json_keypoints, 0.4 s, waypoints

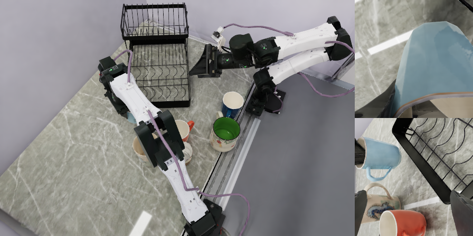R 251 -166 196, 92 21 -34, -13 -64 -75, 87. L 424 84 119, 25 -7 -97, -43 -90 -4, 14. Camera 32 390 862, 25 -44 -86, -88 -47 -1
{"right": {"points": [140.7, -190.5, 237.1, 257.9, -131.3, 236.4, 243.5, -199.7, 156.0]}, "left": {"points": [394.6, 92.6, 234.5, 416.8, 68.9, 117.8, 431.5, 99.2, 119.3]}}

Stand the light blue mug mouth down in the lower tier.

{"right": {"points": [152.2, -169.3, 264.6, 243.8, -77.1, 283.4, 241.2, -115.8, 184.2]}, "left": {"points": [346.6, 111.2, 361.8, 420.5, 74.7, 274.1, 433.6, 87.6, 282.0]}}
